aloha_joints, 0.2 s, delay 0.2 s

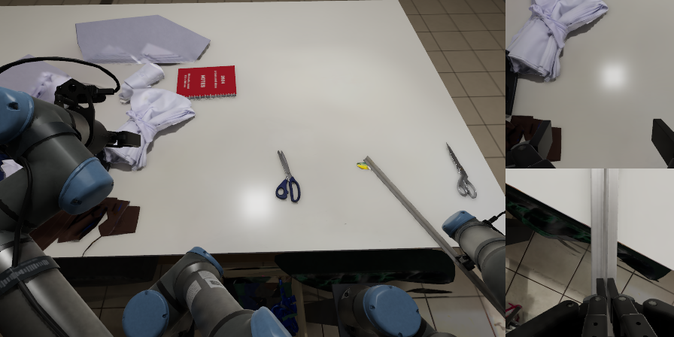R joints -142 -92 -138 -38 95 -81, 146 -670 26, 8 2 -100, 48 -88 2, 4. L joints -45 -54 -110 -85 70 41, 376 364 415, 47 -2 -88, -1 -100 1, 88. Camera -4 41 949, 49 -1 -87, -3 -100 0
[-0.793, -0.950, -1.921, -1.488, 1.227, 0.707, 1.00, -2.472, -1.614, -2.408, -0.659, 1.651, -1.415, 0.04]

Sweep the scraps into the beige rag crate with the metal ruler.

[-0.793, -0.950, -1.921, -1.488, 1.227, 0.707, 1.00, -2.451, -1.559, -2.460, -0.665, 1.644, -1.436, 0.00]
